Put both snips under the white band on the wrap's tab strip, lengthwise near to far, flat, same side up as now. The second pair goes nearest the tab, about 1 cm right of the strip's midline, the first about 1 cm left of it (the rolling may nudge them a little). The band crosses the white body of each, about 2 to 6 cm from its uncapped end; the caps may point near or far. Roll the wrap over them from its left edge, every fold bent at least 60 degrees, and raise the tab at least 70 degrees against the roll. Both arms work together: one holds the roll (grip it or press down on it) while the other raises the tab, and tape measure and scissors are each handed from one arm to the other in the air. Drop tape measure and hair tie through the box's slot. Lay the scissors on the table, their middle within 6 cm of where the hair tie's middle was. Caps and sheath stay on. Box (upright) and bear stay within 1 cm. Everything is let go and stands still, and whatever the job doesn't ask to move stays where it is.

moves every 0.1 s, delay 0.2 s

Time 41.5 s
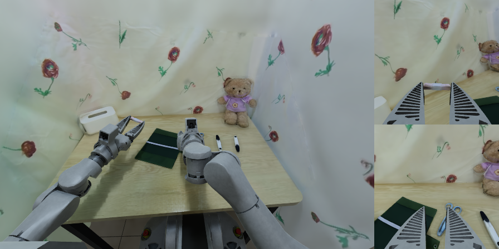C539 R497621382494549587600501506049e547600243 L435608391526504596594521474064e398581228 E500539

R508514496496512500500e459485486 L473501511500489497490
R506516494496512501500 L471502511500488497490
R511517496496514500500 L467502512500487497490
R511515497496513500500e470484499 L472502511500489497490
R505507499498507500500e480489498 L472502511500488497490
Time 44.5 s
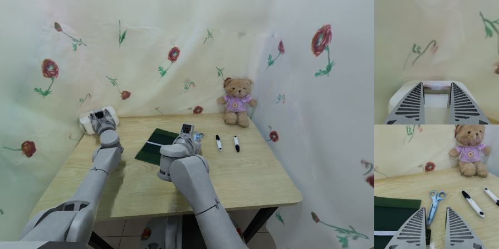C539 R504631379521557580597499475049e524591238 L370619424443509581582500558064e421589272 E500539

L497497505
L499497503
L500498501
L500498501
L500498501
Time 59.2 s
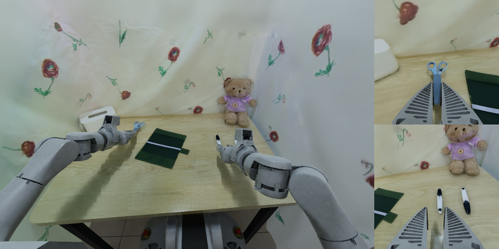C539 R537628367490559580599514502040e571600227 L422636400513557581599499485018e394577249 E500539

R501504499499501494500 L500508498
R501505498499501493500 L501509498
R503504500499501493500 L501510498
R502505499499501494500 L501510498
R502504500500501494500 L500509498
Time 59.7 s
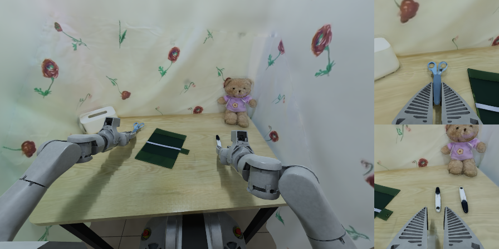C539 R538630366497561579600505500040e567600227 L422638400513557581599499485018e394577248 E500539

R502502501500500496500e489501500 L501507497
R503499501e490500500 L501505497
R500499500 L501505498
L501504498
R502500500 L501504498
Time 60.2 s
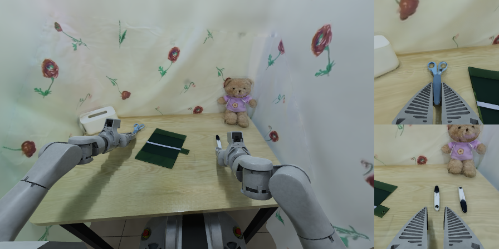C539 R538631366501561579600499500040e564600228 L422640400513557581599499485018e395578248 E500539

L501503498
L501502499
hold
hold
hold
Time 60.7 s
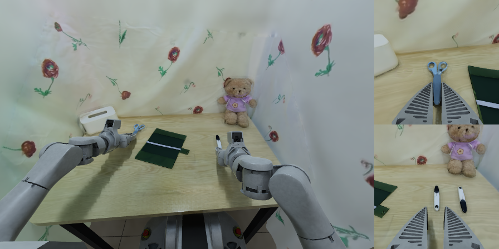C539 R538631366501561579600498500040e564600228 L422641399513557581599499485018e395578248 E500539

hold
R501508513 L500501500500500501522
R502516525 L500500500500500501522
R503511523 L499499500500500500518
R500511518
R499517517e497501508
R499513511e496501504 L501487492500502500500
R496505504 L504474484500504500500
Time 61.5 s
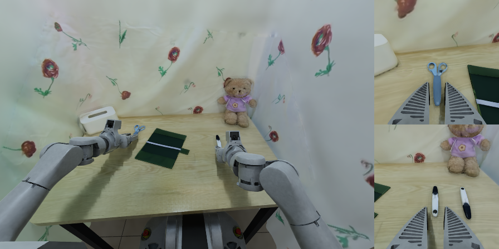C539 R539638374501561579600498500040e565601233 L422641399513557581599500485037e394577248 E500539

R497501502 L507472479499505500500
R498500502500500501460 L520485482499511501492
R498500502500500501460 L533495487499518501492
R498500501500500500481 L535498491499520501500
R498500501500500500488 L531498495500520502500
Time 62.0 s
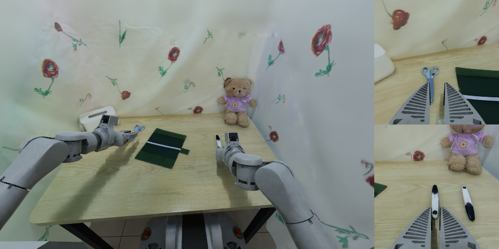C539 R539641376501561579600498500016e564601234 L428631392523558578596499472031e390572245 E500539

R498500501500500500488 L531497497501520502500
R498500500500500500488 L530495499501519501500
L531494499501519501500
L531493500501519501500
R499492500 L531493500501519501500
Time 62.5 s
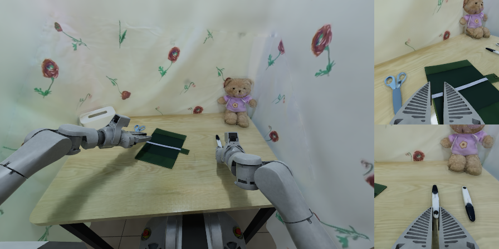C539 R539641376501561579600498500013e563601234 L448633388549560563579499439028e385563253 E500539

R499485500 L531492501502519501500
R500480501 L532491502502520500500
R501479501 L534490502502520500500
R501487501 L534489503502519500500
R500494501 L535490502501519500500
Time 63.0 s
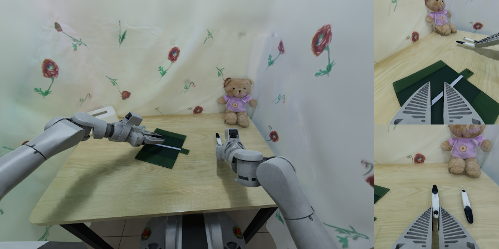C539 R538636376501562579600498500013e562601236 L465634384568561541552499415028e388560269 E500539

R501498501 L535491501501520500500
R501498501 L535490502502519500500
L523490505502511499500
L520492503502510499500
L520498497500512500500
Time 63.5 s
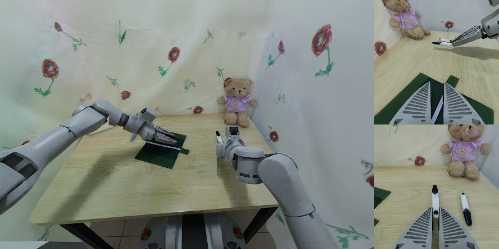C539 R538634376501561579600498500013e561601237 L482632383577562517521499402028e398558287 E500539

L522495500501511500500e520484528
L516495502501508500500e514483522
L510491506502506500500
L511494502501505499500
L511497500501505500500
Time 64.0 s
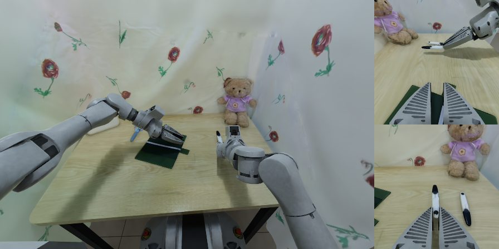C539 R539633376501561579600498500013e561601237 L490632381578562503505499400028e406553299 E500539

L508500499500505500500e511488513
L507499499500504500500e510486513
L505494504501503500500
L505494503501503500500
L507497500501503500500
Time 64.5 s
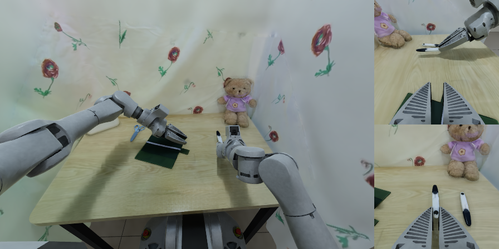C539 R539633376501561579600498500013e561601237 L494632381578562497497499400028e412549305 E500539

L505499500
L502500499e505492506
Le504493505
L498495505
L501496503
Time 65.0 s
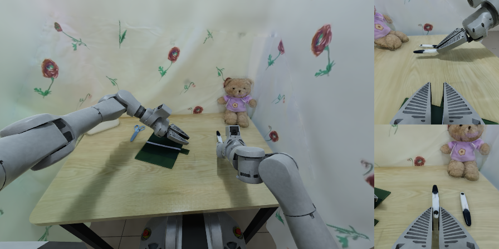C539 R539633376501561579600498500013e561601237 L496632380578562494494499400028e415547307 E500539

L501498502
hold
hold
hold
hold
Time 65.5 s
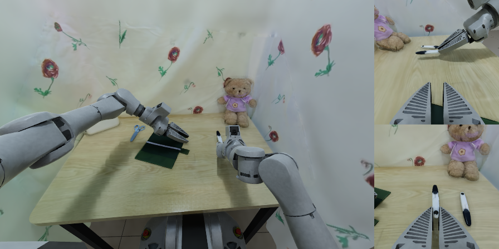C539 R539633376501561579600498500013e561601237 L496631381578562495494500400028e415546308 E500539

Le505486508
Le510474514
L495491510e514469516
L497487514503499499500e520470516
L497478524505498498500e524471515
L499471533508497498500
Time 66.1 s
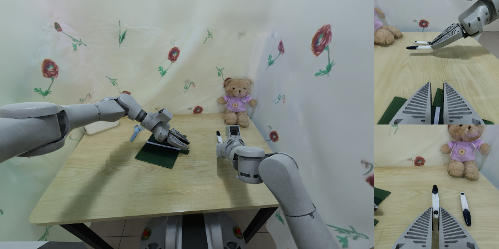C539 R539633376501561579600498500013e561601237 L497637374577563489491494401028e418539312 E500539

L498469536509496497500
L498477526506496497500
L498486516503497498500
L498492509
L498499503
